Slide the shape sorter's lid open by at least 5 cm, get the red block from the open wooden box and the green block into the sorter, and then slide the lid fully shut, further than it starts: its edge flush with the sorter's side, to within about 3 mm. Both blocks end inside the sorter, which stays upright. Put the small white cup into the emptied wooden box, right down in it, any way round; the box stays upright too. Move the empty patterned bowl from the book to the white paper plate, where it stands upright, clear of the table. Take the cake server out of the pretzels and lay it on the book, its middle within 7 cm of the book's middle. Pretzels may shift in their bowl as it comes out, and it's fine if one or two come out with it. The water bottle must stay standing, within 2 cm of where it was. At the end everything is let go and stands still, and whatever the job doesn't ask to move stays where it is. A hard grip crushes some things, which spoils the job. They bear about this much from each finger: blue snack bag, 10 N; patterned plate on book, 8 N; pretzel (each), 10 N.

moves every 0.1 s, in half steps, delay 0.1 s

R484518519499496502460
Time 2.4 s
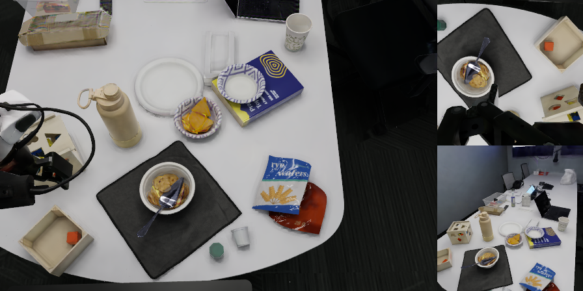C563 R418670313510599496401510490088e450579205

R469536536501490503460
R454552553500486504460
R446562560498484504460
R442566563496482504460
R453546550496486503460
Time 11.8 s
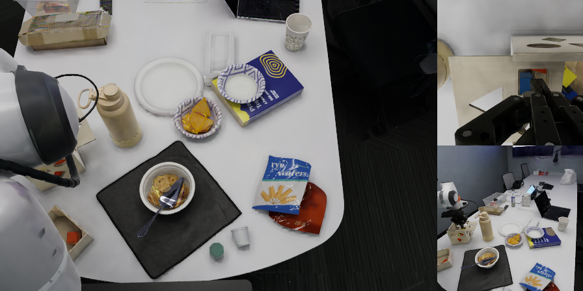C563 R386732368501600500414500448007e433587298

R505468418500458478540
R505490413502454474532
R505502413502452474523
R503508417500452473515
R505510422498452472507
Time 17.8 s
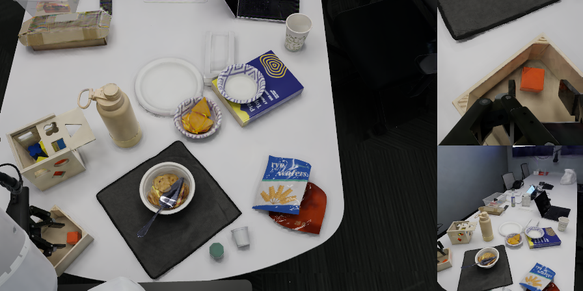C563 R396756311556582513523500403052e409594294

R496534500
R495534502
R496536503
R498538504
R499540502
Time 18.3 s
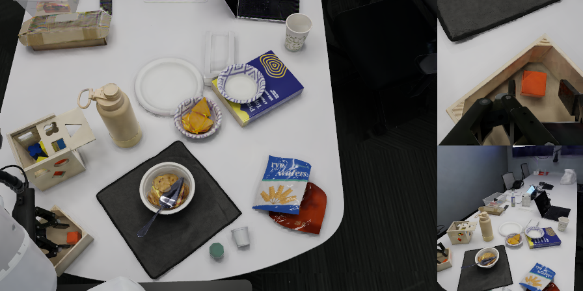C563 R398758311556582514523500403052e409596295

R496536500
R493530501
R489526499
R488522501
R488522501
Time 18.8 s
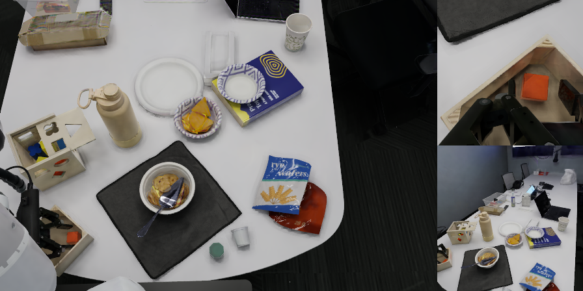C563 R399760311556582513523500403052e408598296

R489522499498502504460
R491520500499502502460
R494514499499502502460
R496508500500500500460
R497502501500500500469
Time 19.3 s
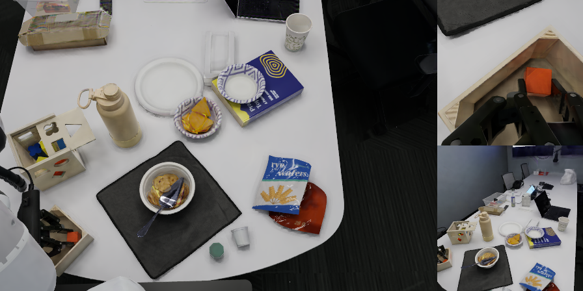C563 R398763311555583513522500403030e407599298

R498502499500500500471
R498502499500500500471
R498502499500500500471
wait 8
R484478496
R470452494
R466410501499498502490
R474368507496498503490
R479352543493492510490
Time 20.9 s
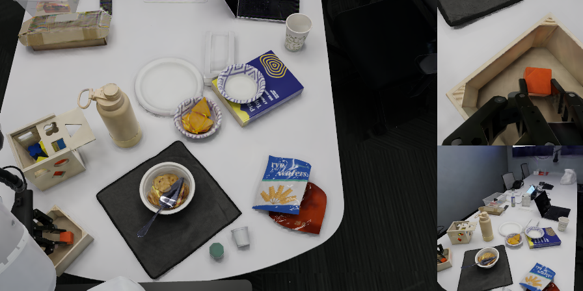C563 R392760311553584513522501402029e408597296

R484350572487488516490
R491360594484484523490
R490374600482484527490
R485386598480482530490
R477392596482480531490
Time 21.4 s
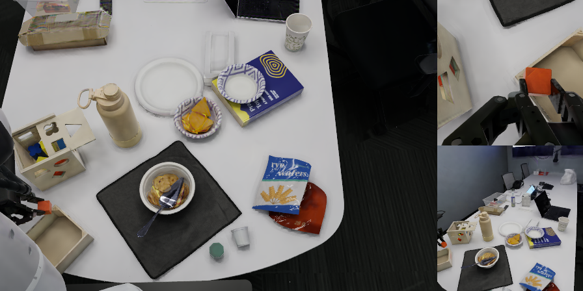C563 R384738328540591511528499404029e420584288

R468396596481478533490
R463398598483478534490
R463420591485478530490
R464444585486480529490
R465464579487480527490
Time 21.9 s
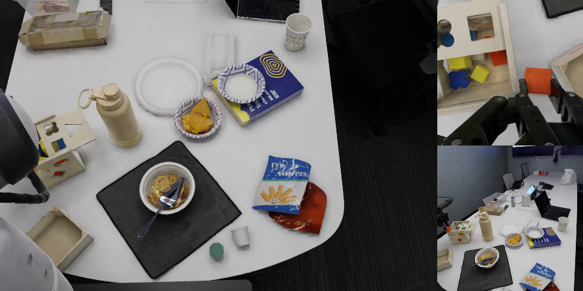C563 R376722348520598507538498408029e429580286

R463494575488482525490
R461516574488482525490
R460532572488484525490
R467558553488488521490
R473576536490490515490
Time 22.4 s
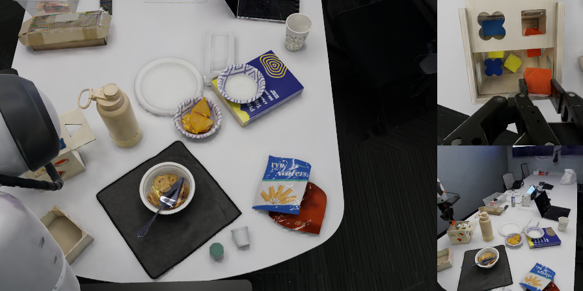C563 R371721363506600504546501411029e431584293

R480564517492492512490
R489564508495492506490
R496556507498492504490
R499550506501492503490
R499544506501494503490
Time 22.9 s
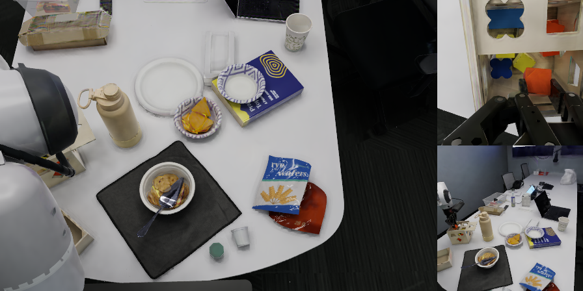C563 R368735366501600500547500412029e431593304

R499536506
R499526506
R499514506
R499510506
R500508504
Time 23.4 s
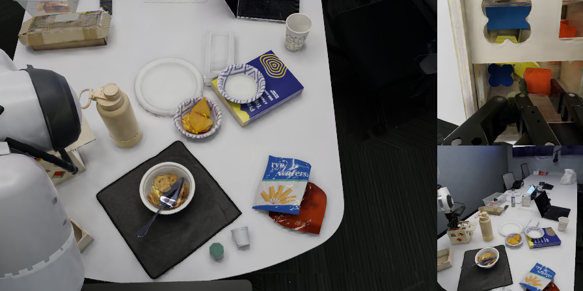C563 R368743366500600499549500413029e429598308

R500508504
R500510504
R500510504
R500504504501500498514
R500498504501500498509
